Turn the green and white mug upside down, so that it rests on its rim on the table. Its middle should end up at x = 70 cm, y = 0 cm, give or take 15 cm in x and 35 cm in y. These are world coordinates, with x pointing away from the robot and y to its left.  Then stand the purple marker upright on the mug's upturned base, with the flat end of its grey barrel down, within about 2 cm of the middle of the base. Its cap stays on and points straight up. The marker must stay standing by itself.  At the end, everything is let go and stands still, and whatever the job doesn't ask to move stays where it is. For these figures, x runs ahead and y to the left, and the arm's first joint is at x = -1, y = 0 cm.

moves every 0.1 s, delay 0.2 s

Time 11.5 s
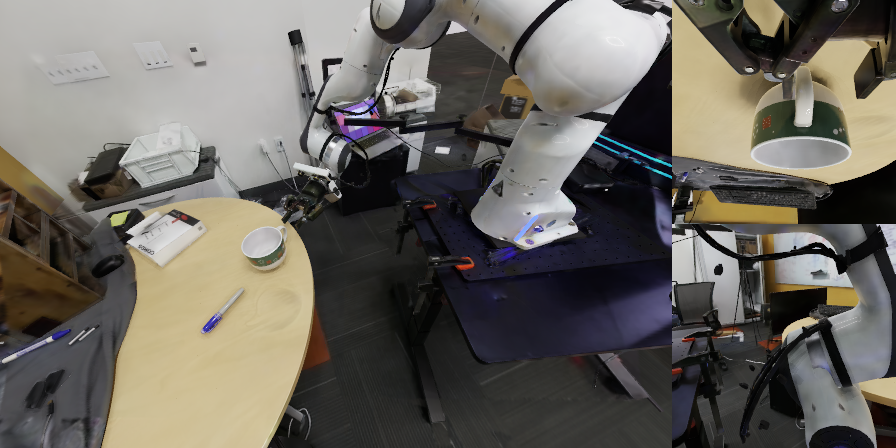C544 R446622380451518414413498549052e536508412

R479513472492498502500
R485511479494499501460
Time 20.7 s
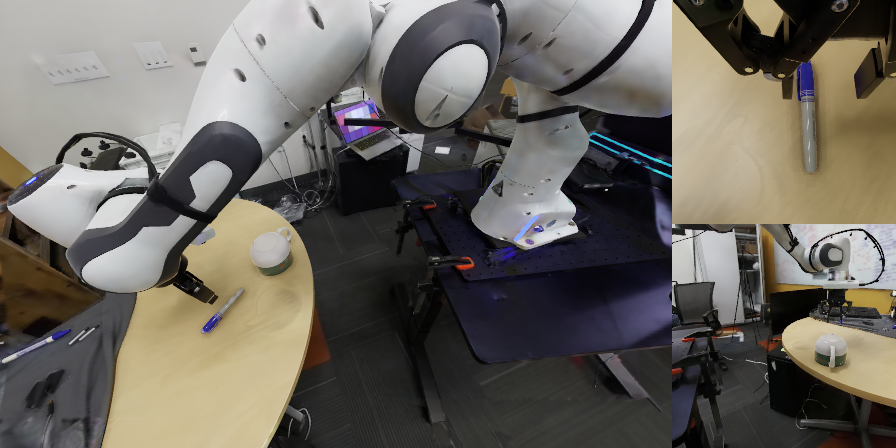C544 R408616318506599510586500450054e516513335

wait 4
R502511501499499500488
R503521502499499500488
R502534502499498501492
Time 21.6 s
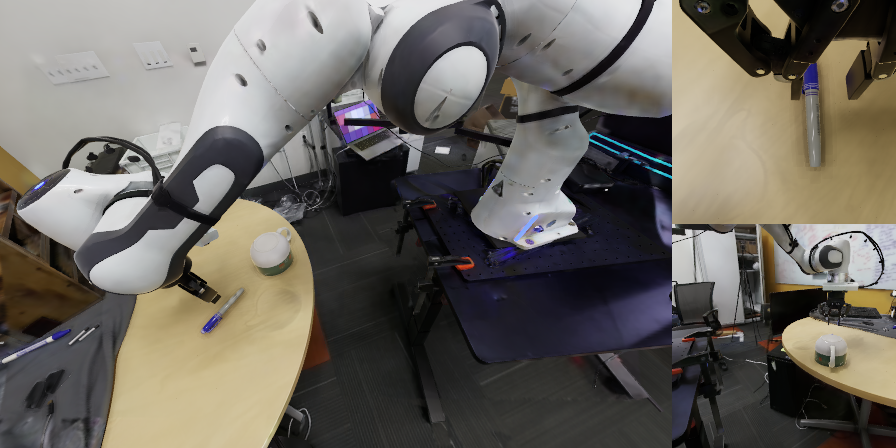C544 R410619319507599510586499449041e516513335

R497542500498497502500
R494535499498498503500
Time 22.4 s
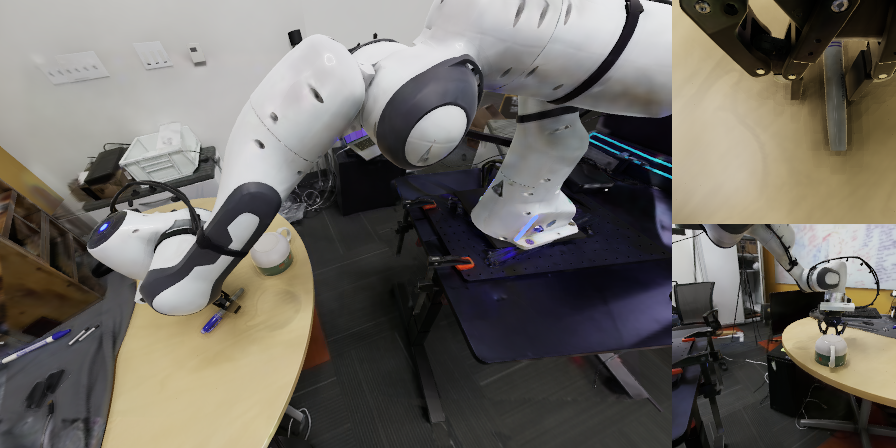C544 R413638321508599511587498451042e515524336

R490501496498499503460
R492502496498499502462
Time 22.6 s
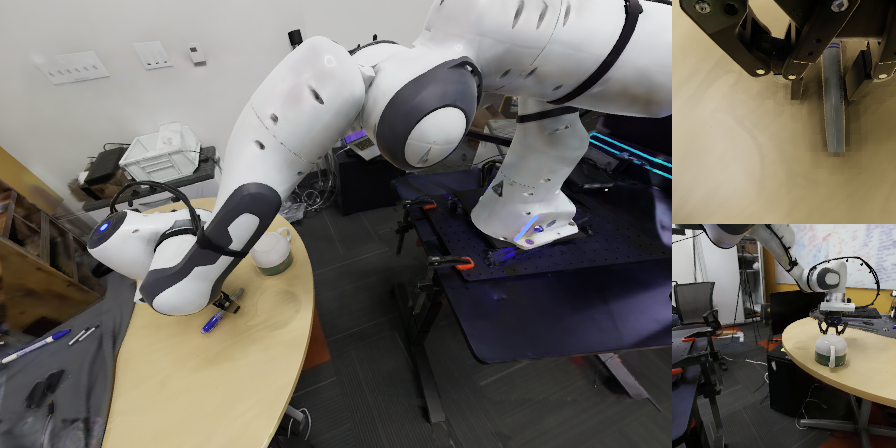C544 R412638321508599511587499451040e515524336

R495503497499499502472
R497502498499499501483
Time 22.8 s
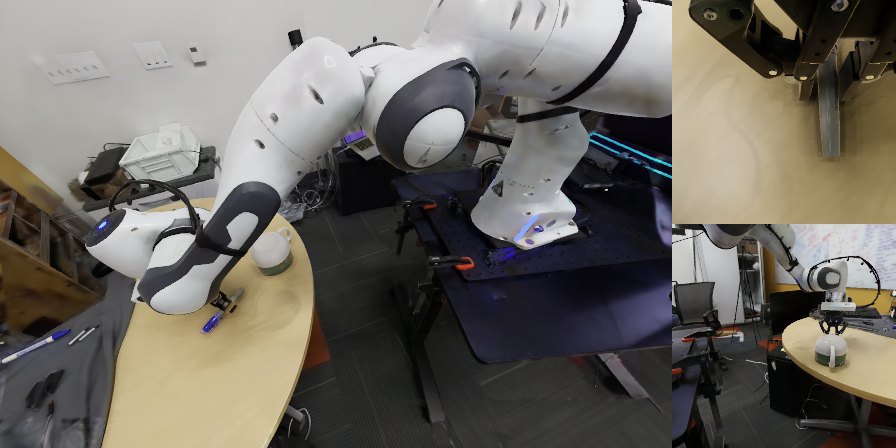C544 R411638320507599510587499451023e515525336

R499502498499499501485
R500502499500500500485
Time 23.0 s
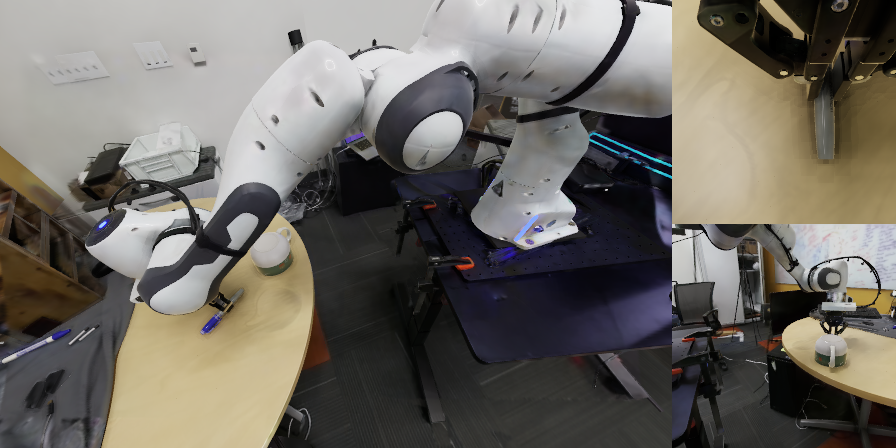C544 R410638320506599510587500452015e515526336

R501502499500500500485
R501502500
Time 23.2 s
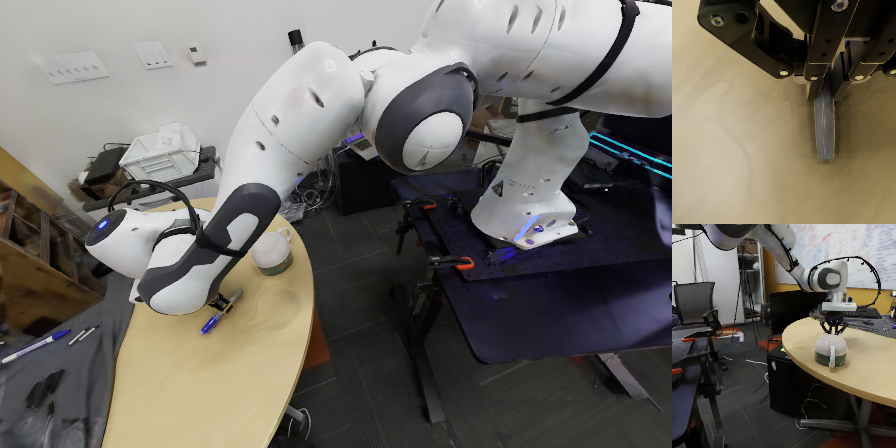C544 R409638320505599509588500452015e515526336

R502502500
R502502500
R502502500
R502502500
R502502500
R502502500
R502502500
R503487502496500502490
R504472503491500504490
R509451509483499508490
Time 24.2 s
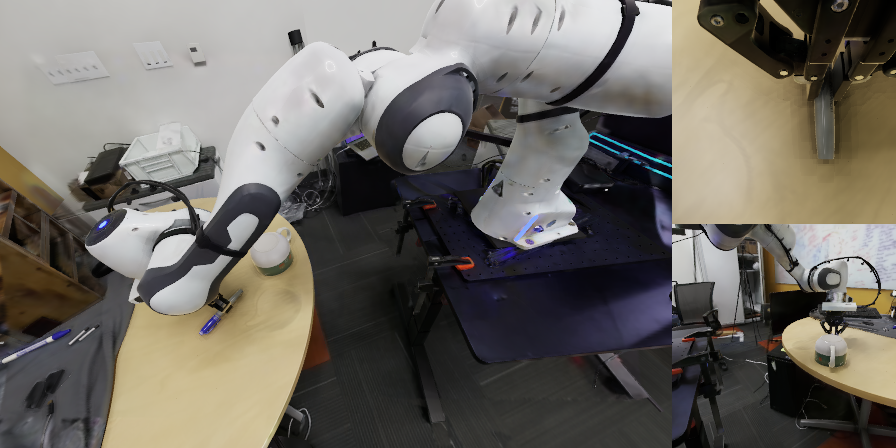C544 R409638320505599509588500452015e515525336

R517430516477499510490
R529413526471498512490
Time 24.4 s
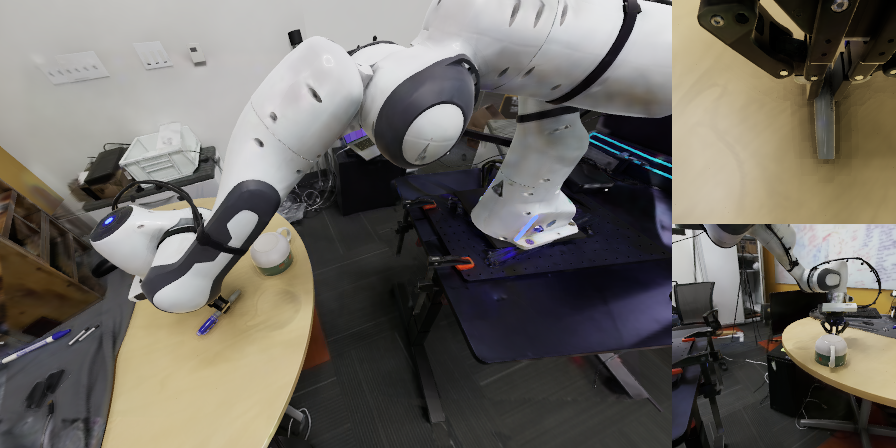C544 R407637319500600505588502452015e515522337

R542405533468496513490
R562414539465494512490
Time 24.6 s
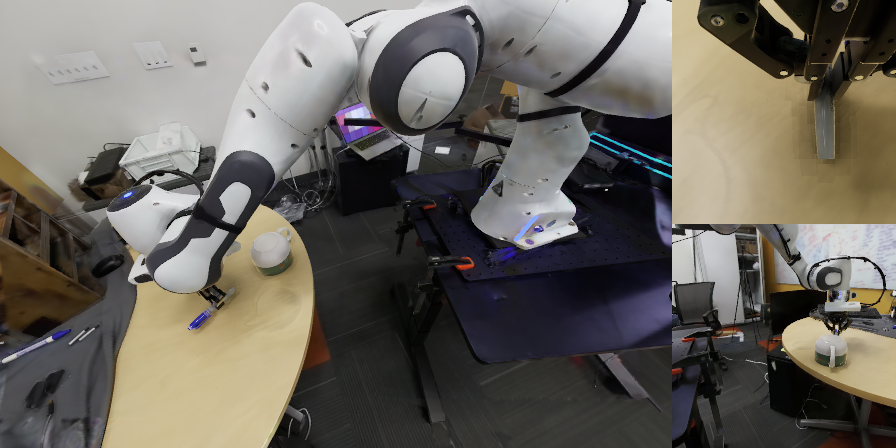C544 R404630321492599492588504452015e515512342

R579433540465493511490
R575460527475493508490
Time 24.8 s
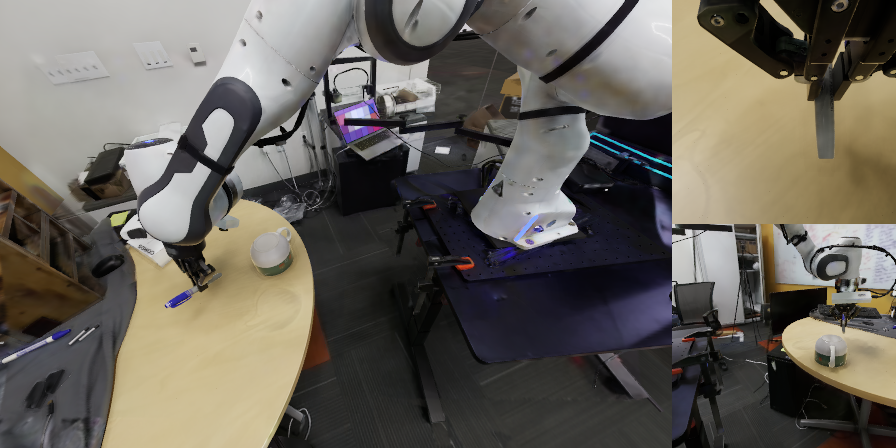C544 R400614326481595474587505451015e517498353

R564463526475493512490
R553459524472493515490
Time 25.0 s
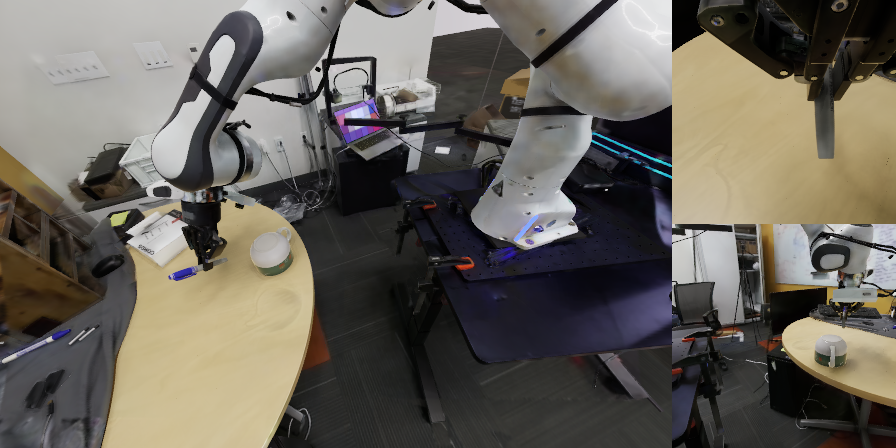C544 R408606333476587456588500452015e522488368

R547459527465493519490
R545462536461494521490e555520601
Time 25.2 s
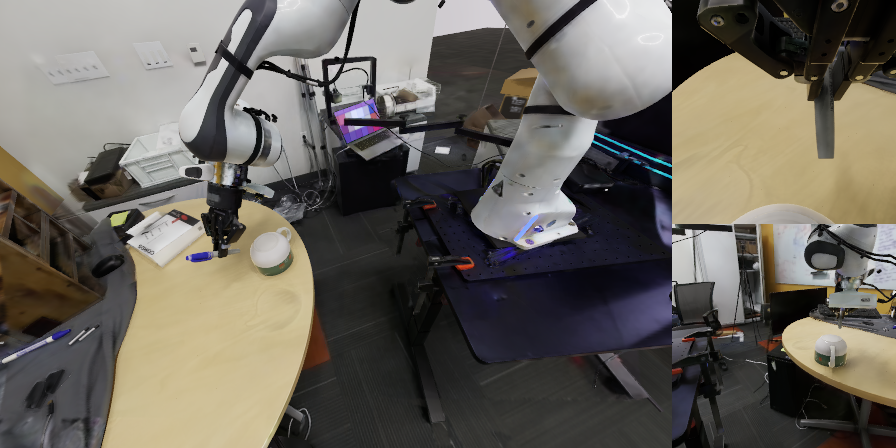C544 R416602338473578444589498454015e528483381

R543473537458493521490e553544598
R538482535455493522490
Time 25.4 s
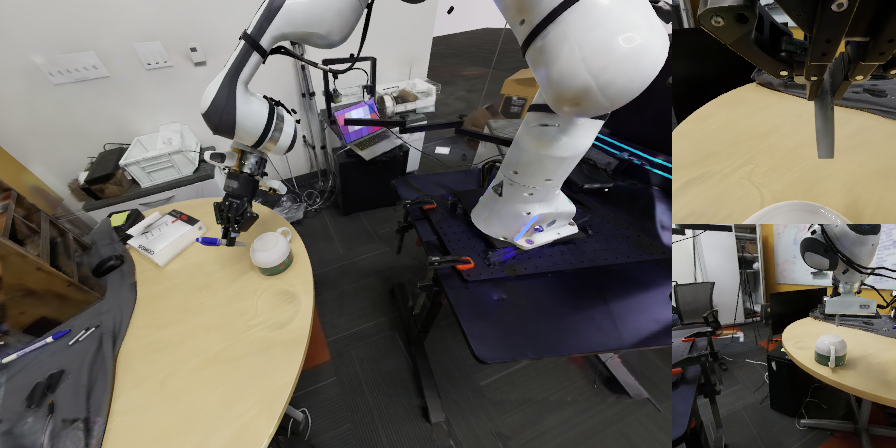C544 R421597343467565432590499455015e534483394

R528493523462494519490
R518500512469496517490
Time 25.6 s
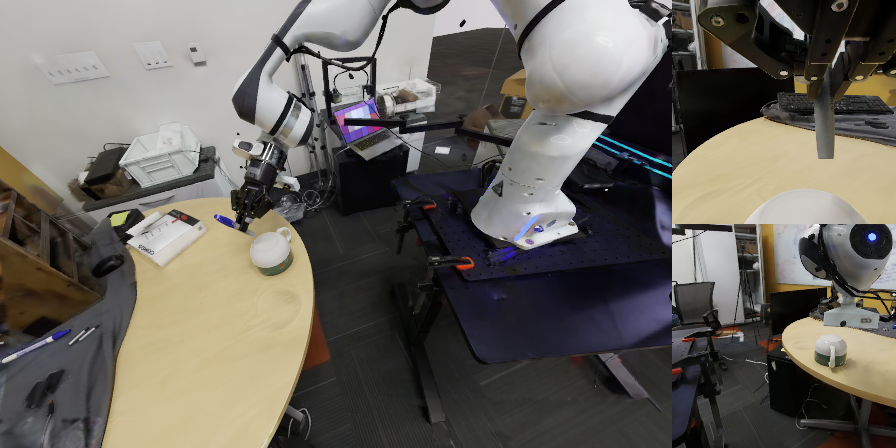C544 R428594352464548420591498458015e542488408

R506505499480496512490
R500507490488496508490
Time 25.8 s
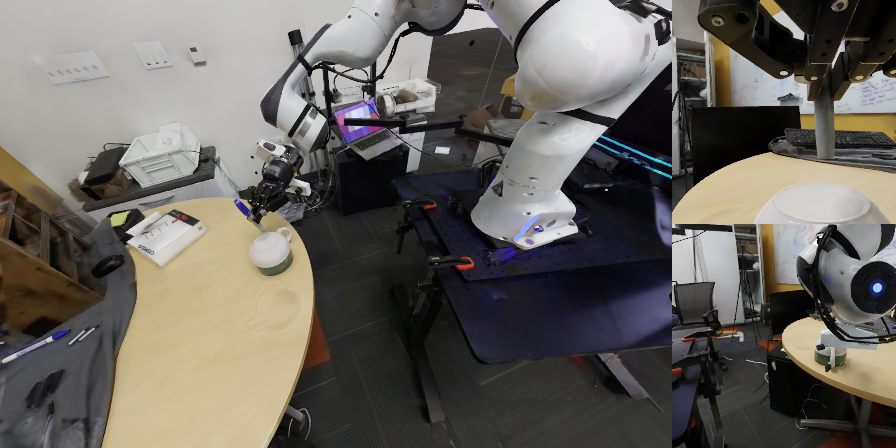C544 R434595358461528412591498459015e548498419

R498501488494495505490
R500495489497494503490
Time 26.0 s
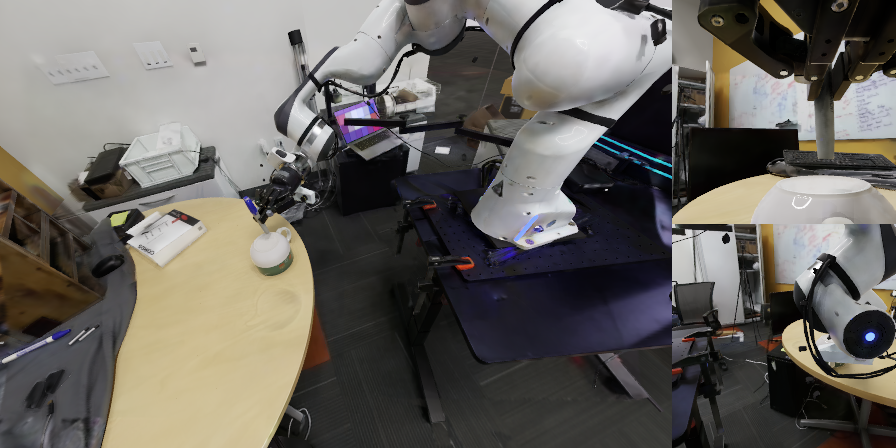C544 R435598360459517411591498458015e550507424

R502491491499494503490
R503490491500493502490
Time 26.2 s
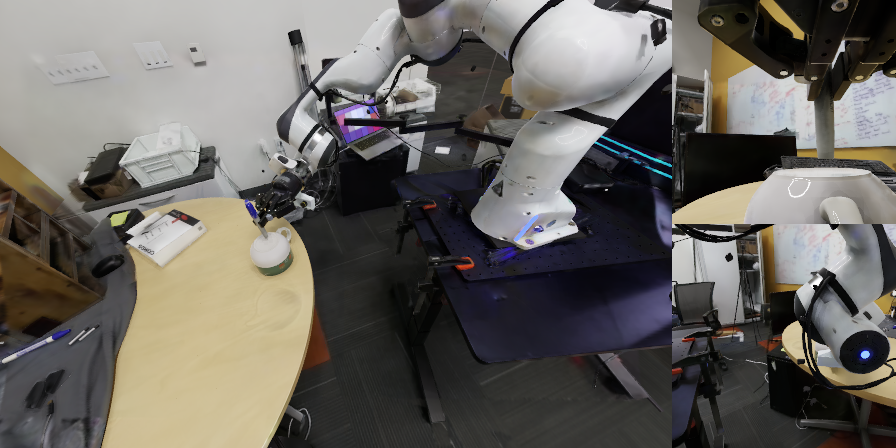C544 R434600359458513410590498457015e550511424

R505490491500493502490
R506491491500493502490
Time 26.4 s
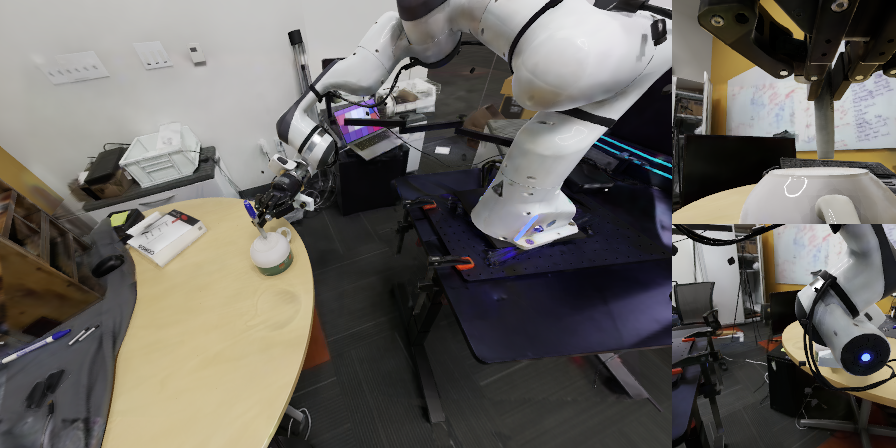C544 R433600359457513410590498457015e550512424

R506493493501495501490
R505496496501496500490
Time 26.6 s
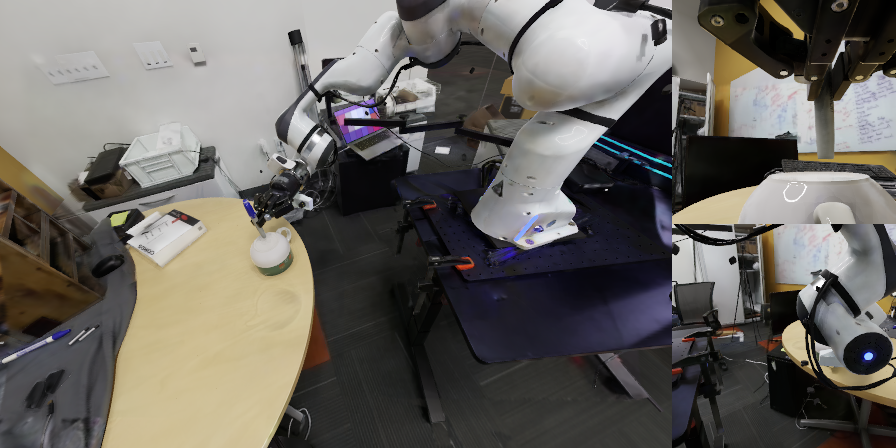C544 R433599358459512410591499459015e549512424

R505498498
R504499500
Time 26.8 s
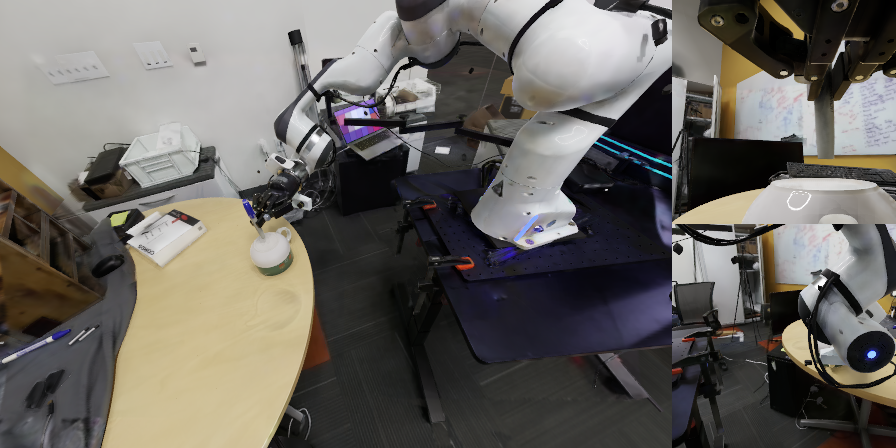C544 R433598357461511409592500461015e549512424

R503501502
R503501502
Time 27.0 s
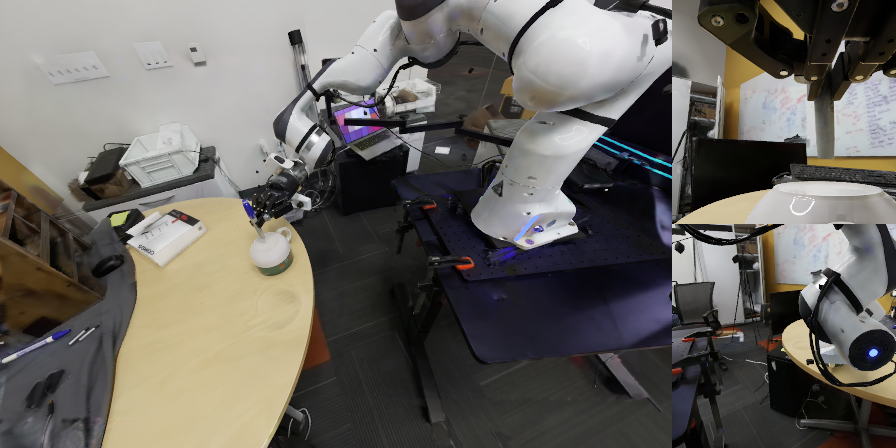C544 R434597356462511408592501462015e548511424

R502501501
hold
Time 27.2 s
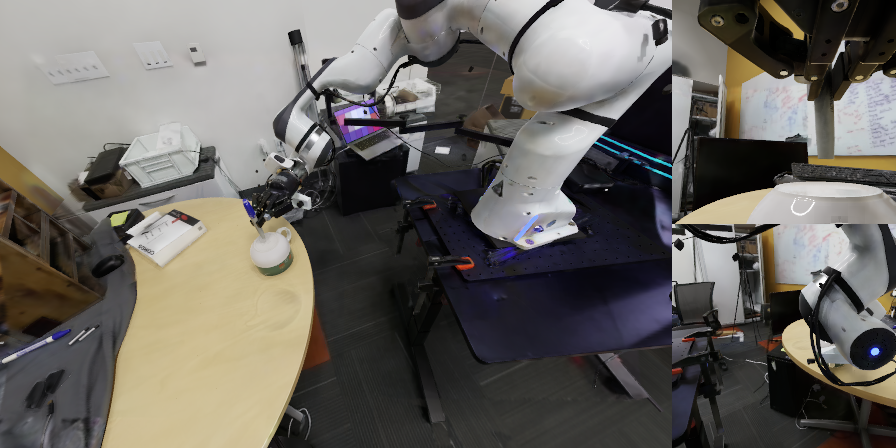C544 R434597357463512408593501462015e548511423

hold
hold
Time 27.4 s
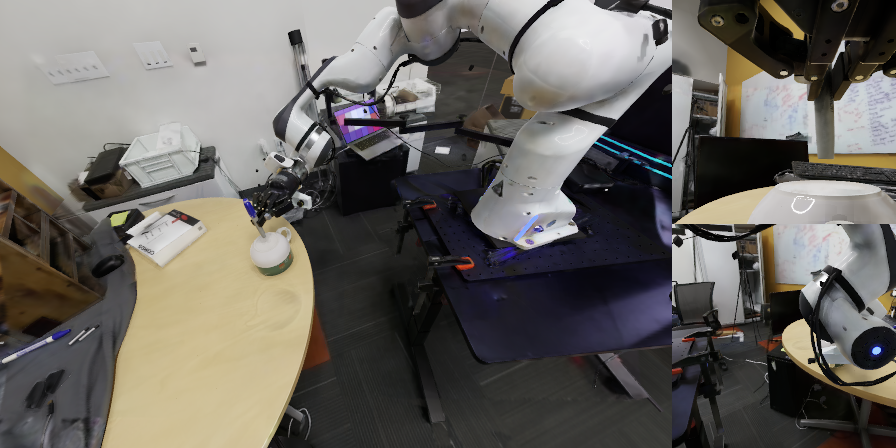C544 R434597357463512408593501463015e548510423

hold
hold
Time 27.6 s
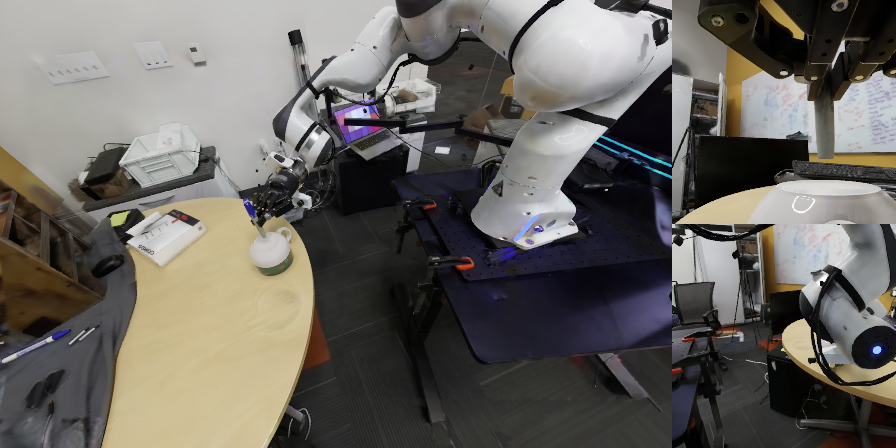C544 R434597357463513408593500463015e548510423

hold
R499504500
R498507500
R496510500
R495512500
R493511500
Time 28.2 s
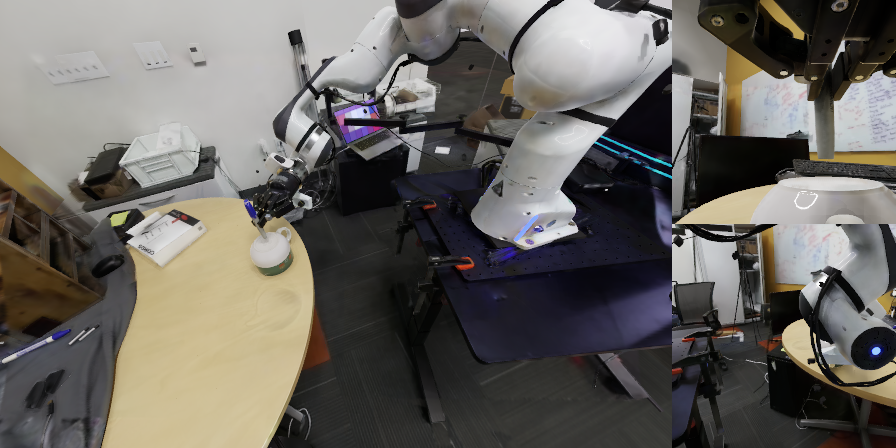C544 R435598357463513408593500463015e548510423

R492510501
R492509501
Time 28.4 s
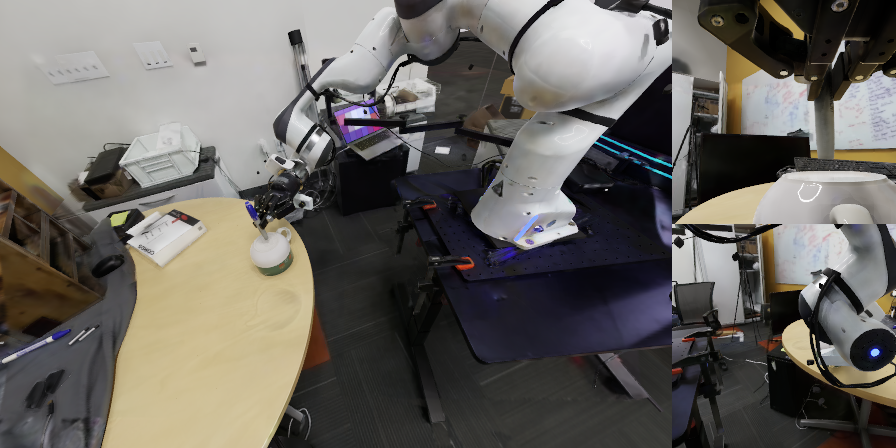C544 R435600357464514408593499463015e548510423

R492509501
R492508501
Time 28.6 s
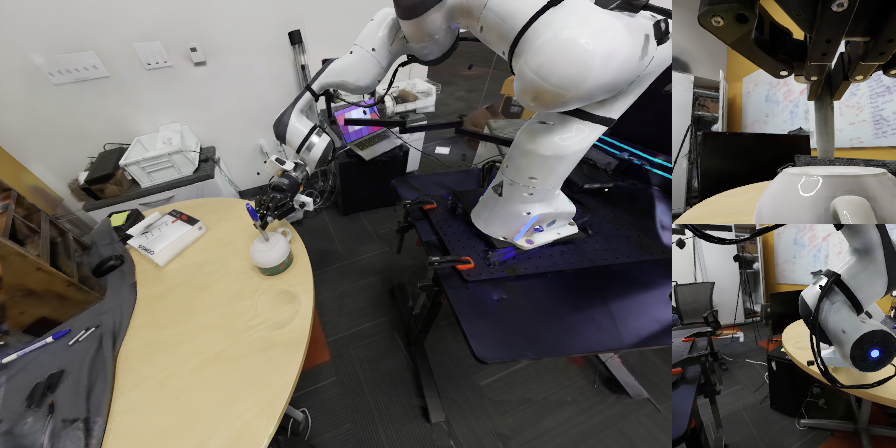C544 R435600357464514408593499463015e547510422

R492507501498501502490
R492506501498501502490
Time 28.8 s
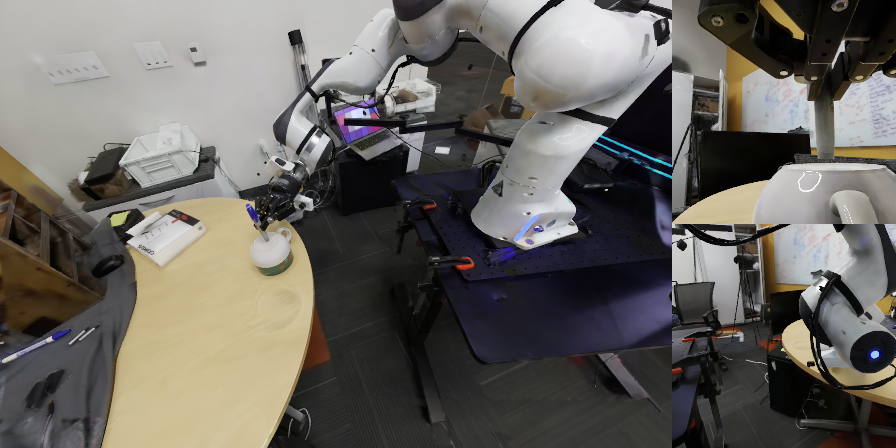C544 R435601357464514408593499463015e547511422

R493505501499501502490
R493505501499501502540
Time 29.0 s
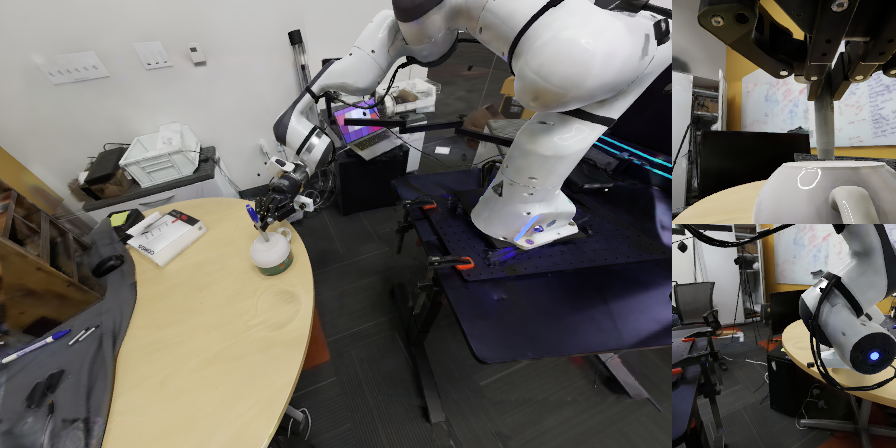C544 R435601357464514408593499463015e547511422

R493504501499501502540
R493504501499501502540
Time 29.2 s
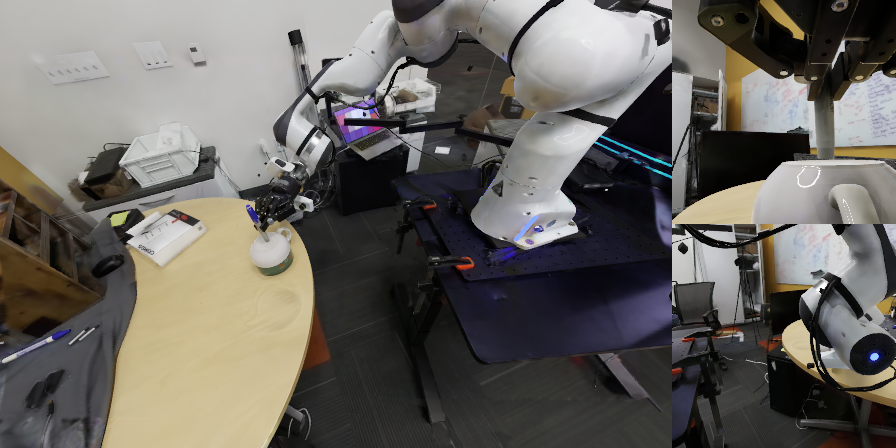C544 R435602357464514408593499463016e547511422

R495503500499501502534
R501497510499501502524
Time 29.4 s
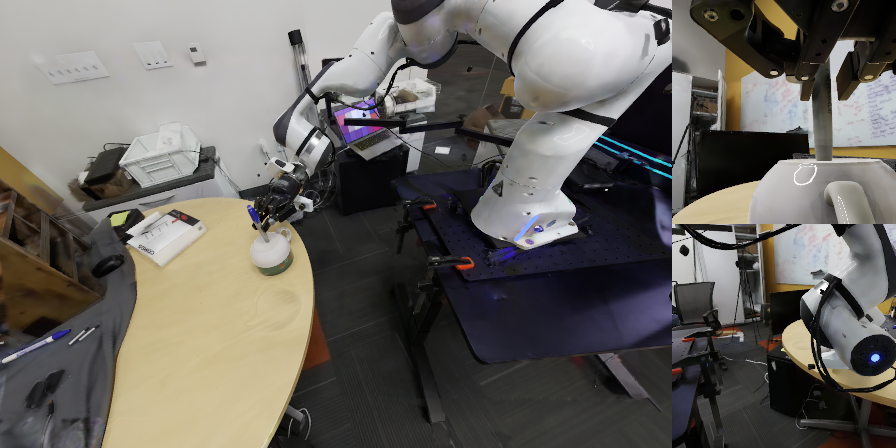C544 R434602357463514408593499463031e546512422

R507490521499500502515
R515482538499500501505
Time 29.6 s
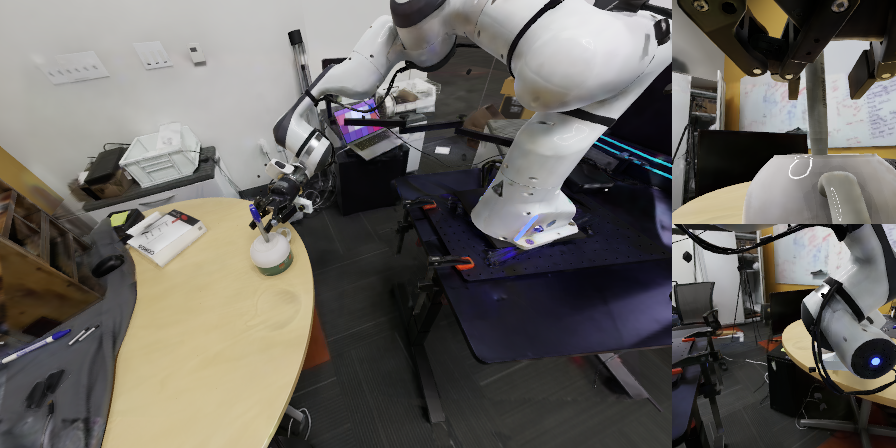C544 R434603357463513408593499462050e546514422

R523476552
R526476554
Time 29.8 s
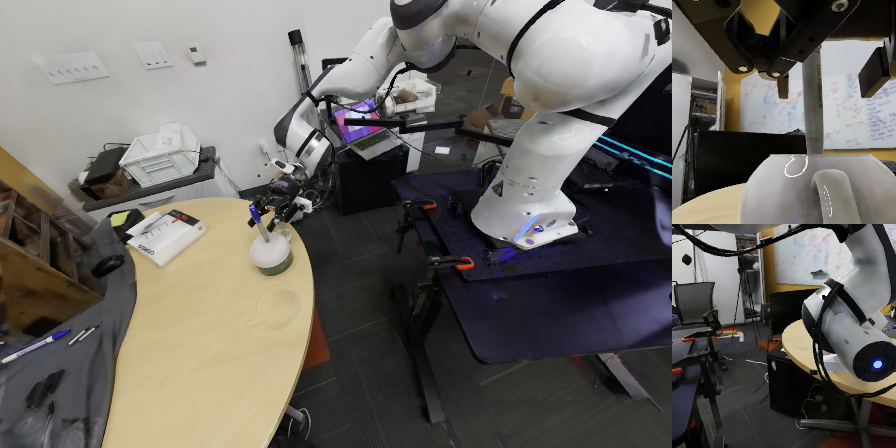C544 R434603359463512408593500463060e547514423

R527477549
R521483531502499497500
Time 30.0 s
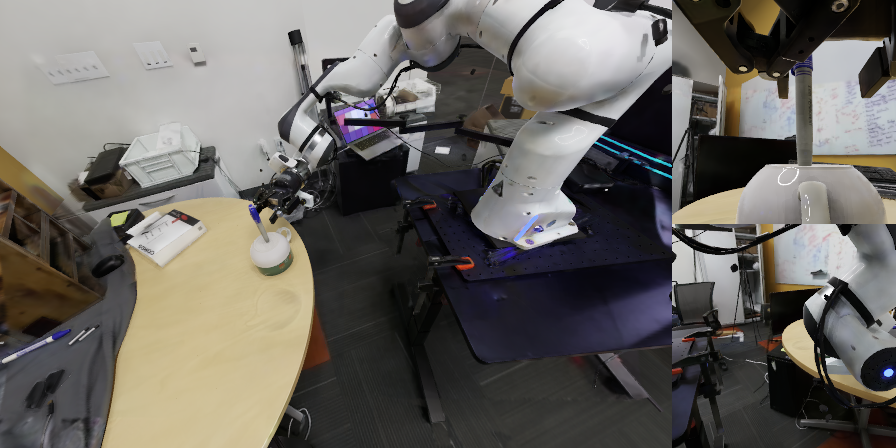C544 R435600366462511408592501462060e550514425

R514489514502499497500
R509493501502498497500
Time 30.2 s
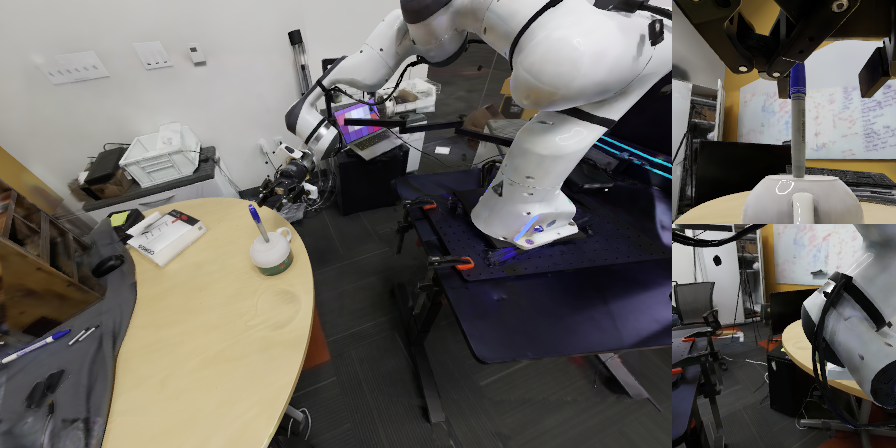C544 R438597375461510408592502461060e554512427

R508495496502498497500
R508496497502499497500
